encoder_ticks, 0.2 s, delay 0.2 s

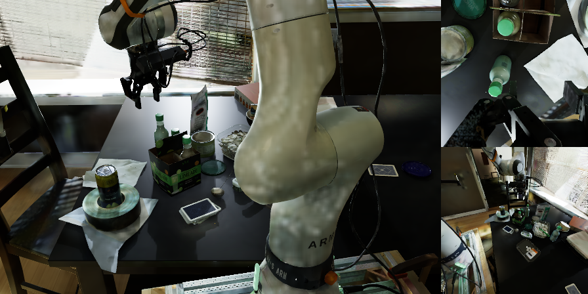R joints 20 22 2 -107 -3 133 -6, 608 246 253, 8 0 -100, -53 85 -4, 60. Camera -491 229 772, 83 -15 -53, -18 -98 -1
2279,2301,2073,836,2011,3563,1978,60

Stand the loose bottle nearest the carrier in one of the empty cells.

2232,2517,2061,1114,2035,3451,1950,60
